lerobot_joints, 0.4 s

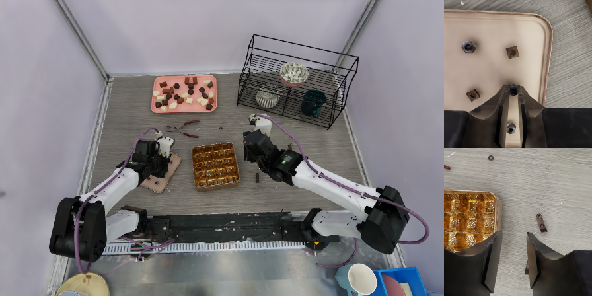R joints 50 72 50 -21 29 28, 266 -89 163, 79 19 -59, 19 -98 -6, 31. L joints -11 67 24 -15 7 11, 234 248 24, 51 -22 -83, -39 -92 0, 11. Camera -133 0 939, 45 2 -89, 2 -100 -1
{"right_j1.pos": 50.1, "right_j2.pos": 71.6, "right_j3.pos": 50.2, "right_j4.pos": -21.0, "right_j5.pos": 29.2, "right_j6.pos": 28.3, "right_grip.pos": 35, "left_j1.pos": -10.6, "left_j2.pos": 66.5, "left_j3.pos": 24.1, "left_j4.pos": -14.5, "left_j5.pos": 6.9, "left_j6.pos": 10.6, "left_grip.pos": 13}

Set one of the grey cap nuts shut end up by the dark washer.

{"right_j1.pos": 47.9, "right_j2.pos": 63.4, "right_j3.pos": 42.5, "right_j4.pos": -7.8, "right_j5.pos": 25.0, "right_j6.pos": 24.8, "right_grip.pos": 34, "left_j1.pos": -12.1, "left_j2.pos": 64.4, "left_j3.pos": 31.3, "left_j4.pos": -17.9, "left_j5.pos": 11.8, "left_j6.pos": 2.8, "left_grip.pos": 0}
